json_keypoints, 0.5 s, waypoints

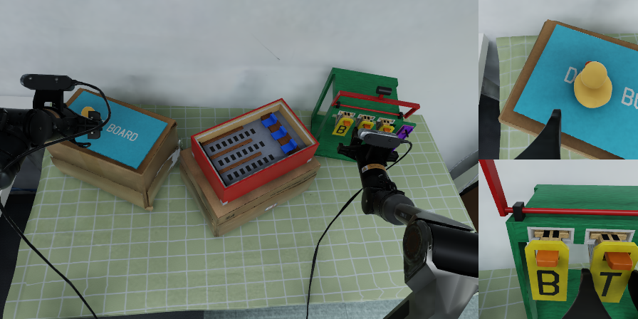R 497 -378 181, 96 -12 -24, -12 -99 0, 33. L 430 301 252, 62 1 -78, 1 -100 0, 80. Camera 5 2 849, 51 -7 -86, 1 -100 9
{"right": {"points": [381.5, -363.9, 209.7, 500.4, -351.4, 180.9, 494.0, -404.2, 180.8]}, "left": {"points": [355.9, 299.7, 346.6, 430.8, 250.8, 252.3, 429.9, 350.5, 252.6]}}

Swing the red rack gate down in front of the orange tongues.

{"right": {"points": [378.7, -364.9, 208.6, 498.3, -346.7, 179.8, 490.5, -410.8, 179.6]}, "left": {"points": [355.8, 299.6, 346.7, 430.7, 250.5, 252.4, 429.7, 350.7, 252.7]}}
